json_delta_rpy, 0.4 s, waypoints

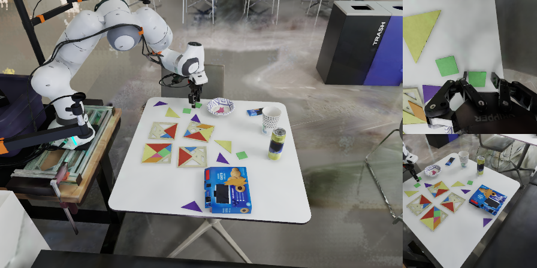R 512 334 8, 0 0 -100, 30 95 0, 61. Camera 650 -979 920, -6 76 -65, 100 8 0

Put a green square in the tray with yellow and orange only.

{"arm": {"position": {"x": -1.5, "y": -3.9, "z": 2.0}, "rotation": {"roll": -0.2, "pitch": -0.2, "yaw": 0.4}}}
